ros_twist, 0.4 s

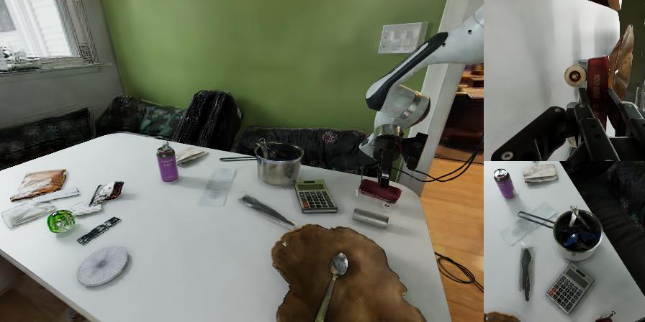R 442 -114 61, -39 81 -44, -11 43 90, 23. Camera 238 568 441, 71 -56 -43, -63 -78 -4

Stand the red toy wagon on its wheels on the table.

twist: {linear: {x: -0.001, y: -0.001, z: -0.022}, angular: {x: 0.00, y: 0.00, z: 0.00}}
gripper: {position: 0.000}
